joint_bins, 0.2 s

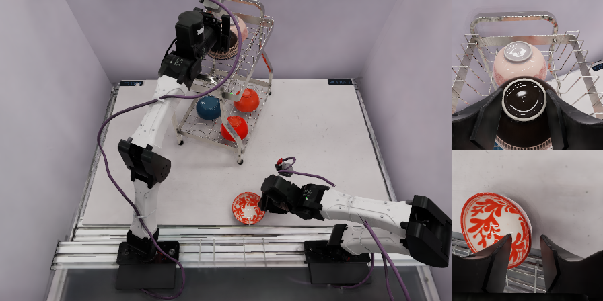R joints 61 65 34 -27 17 62, 146 -85 74, 50 29 -82, 1 -94 -33, 36. L joints -25 124 144 -25 -2 1, 565 54 435, 92 -39 -8, -39 -92 -1, 53. Camera -177 25 969, 51 2 -86, 0 -100 -3

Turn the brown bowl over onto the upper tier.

130 132 126 133 129 128 108 129 131 130 136 130 128 112
